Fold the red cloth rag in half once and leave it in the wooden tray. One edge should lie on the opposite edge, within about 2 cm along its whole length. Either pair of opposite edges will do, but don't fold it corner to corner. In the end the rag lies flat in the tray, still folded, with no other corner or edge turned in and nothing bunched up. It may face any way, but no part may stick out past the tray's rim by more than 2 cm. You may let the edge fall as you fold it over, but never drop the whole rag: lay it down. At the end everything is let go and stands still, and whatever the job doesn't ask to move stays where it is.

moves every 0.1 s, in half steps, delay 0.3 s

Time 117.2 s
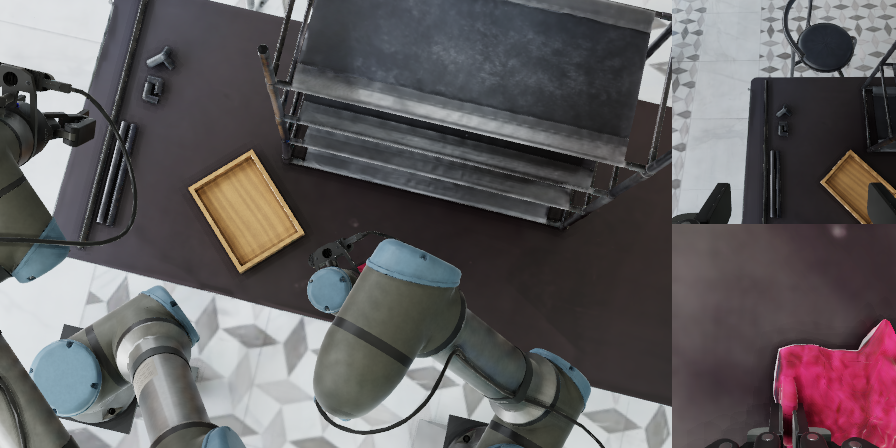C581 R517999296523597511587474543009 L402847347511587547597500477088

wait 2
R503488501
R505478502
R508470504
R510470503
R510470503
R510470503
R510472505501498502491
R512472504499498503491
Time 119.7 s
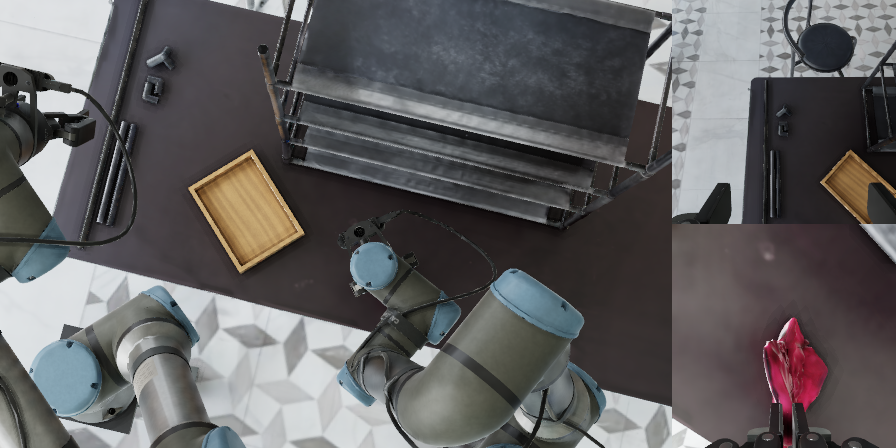C581 R526975300513599507589485544008 L402847347511587547597500477088

R510472505498500505491
R507470502
R503470503497500503491
R498468501
R496468500
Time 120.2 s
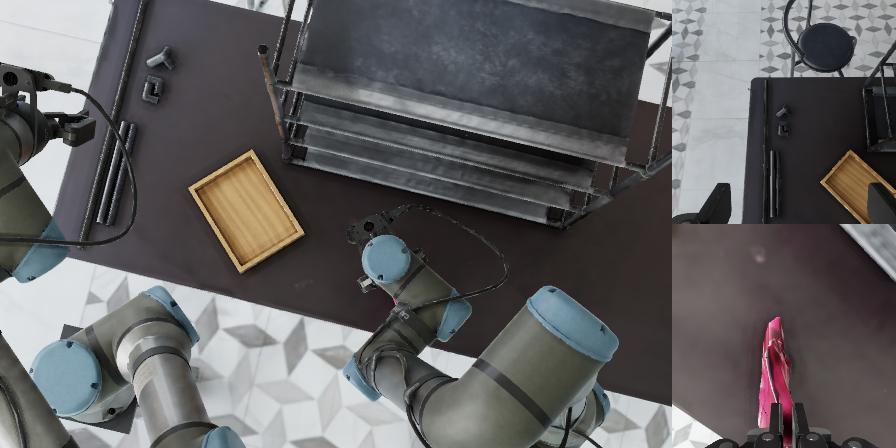C581 R529969301510599505589488544008 L402847347511587547597500477088

R493468498
R492470496
R493482498
R496492500
hold
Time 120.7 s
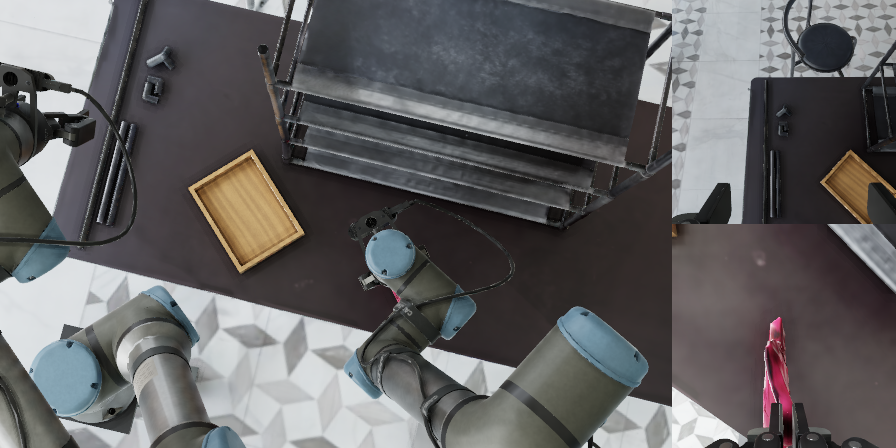C581 R529962301509599504589490544008 L402847347511587547597500477088

hold
hold
hold
hold
hold
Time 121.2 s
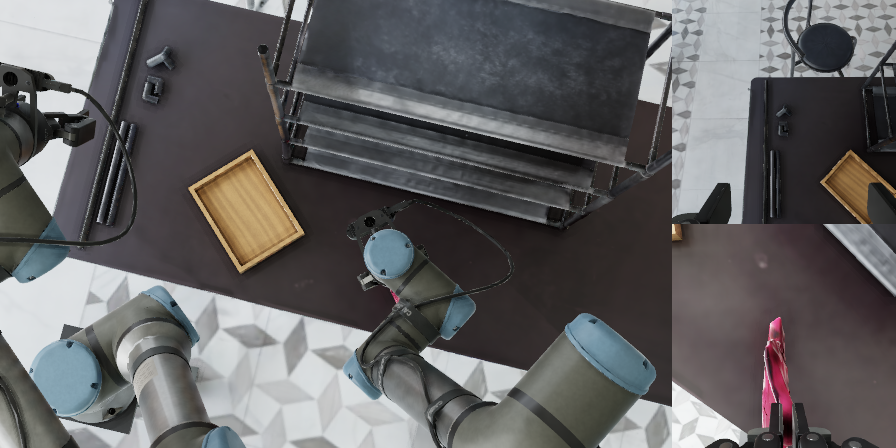C581 R528960301509599504589490544008 L402847347511587547597500477088

hold
hold
hold
hold
R491500505
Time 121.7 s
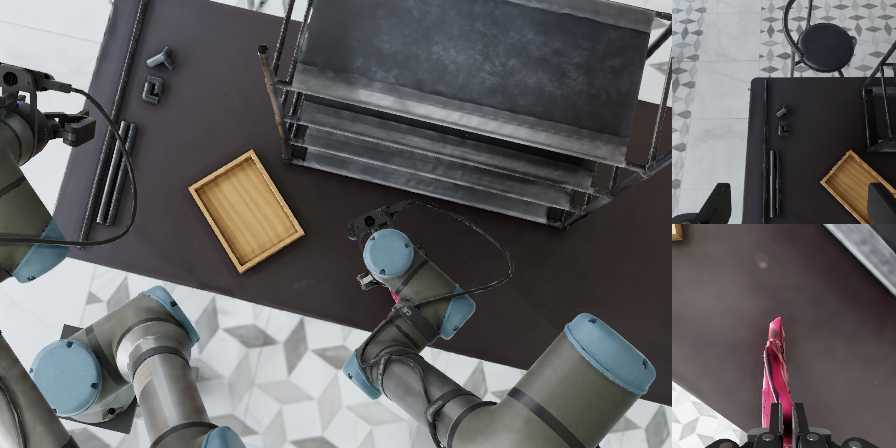C581 R528960301509599504589490544008 L402847347511587547597500477088

R467496525500498500491
R430492552500494500491
R395488578500492500491
R369490594500490500491
R349490605501490502491
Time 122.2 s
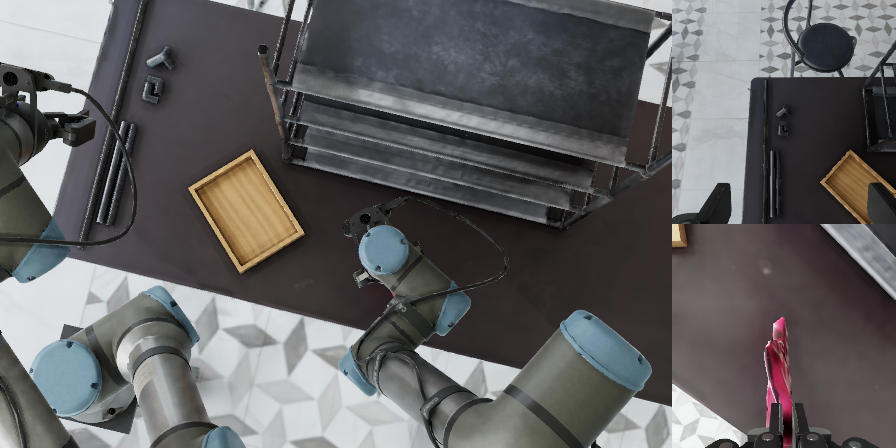C581 R524960304509599504589490545008 L402847347511587547597500477088

R339492607501488502491
R340494602500488500491
R347498593500488500491
R360502582500490500491
R381504566500492500491
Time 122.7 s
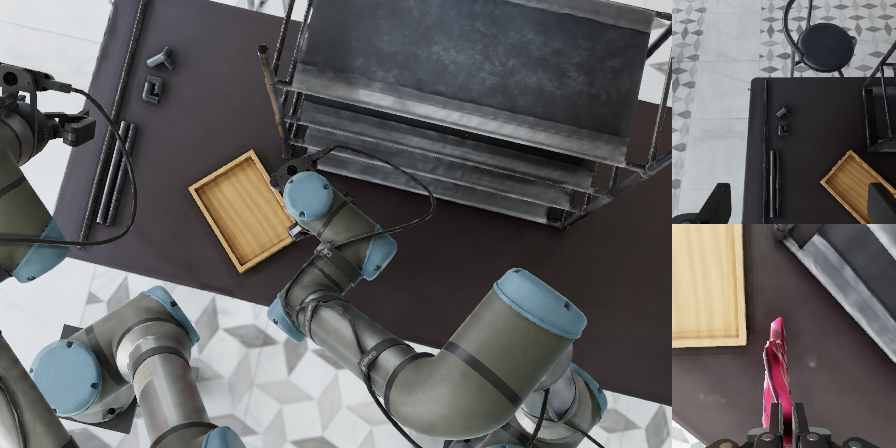C581 R493957326508600505585491552008 L402847347511587547597500477088

R409504549500494500491
R445502529
R475502514
R494502502
hold
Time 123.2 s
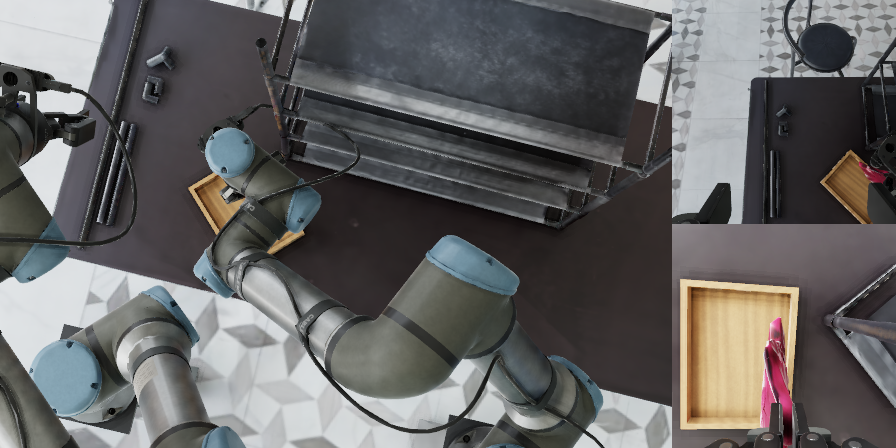C581 R465957342508600506581491557008 L402847347511587547597500477088

hold
hold
hold
hold
hold
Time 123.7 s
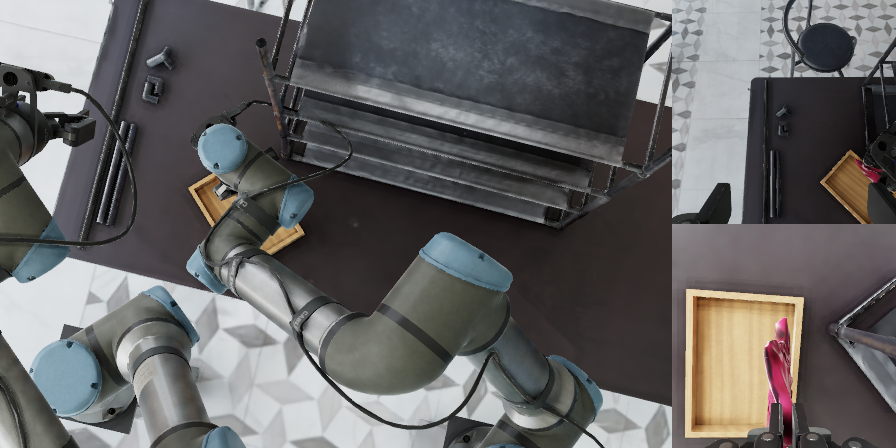C581 R463958343508600506581491558008 L402847347511587547597500477088

hold
hold
hold
hold
hold
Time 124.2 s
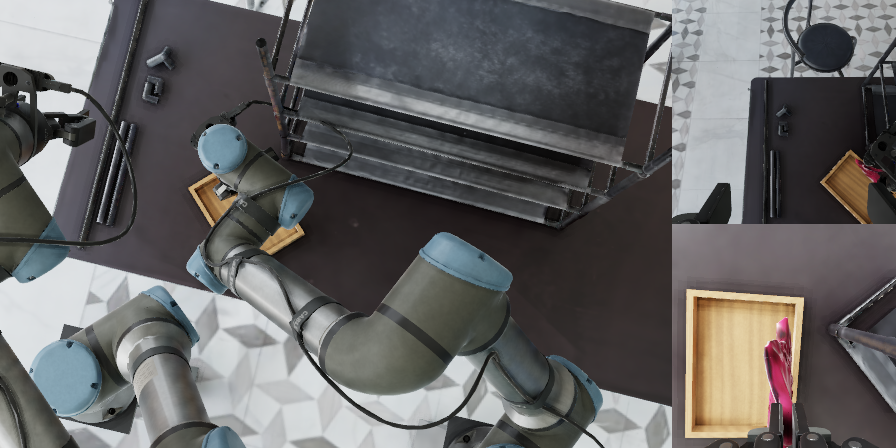C581 R463958343508600506581491558008 L402847347511587547597500477088

hold
hold
hold
hold
hold
